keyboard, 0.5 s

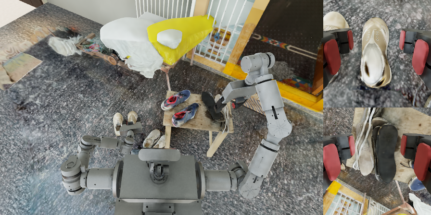R 427 931 580, -2 99 11, -98 0 -22, 106. L -255 1472 764, -11 69 72, 99 0 15, 106. Camera 1586, 2 85 53, 100 -2 0

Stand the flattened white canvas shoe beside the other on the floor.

R> x1 L> a1 r42 w1
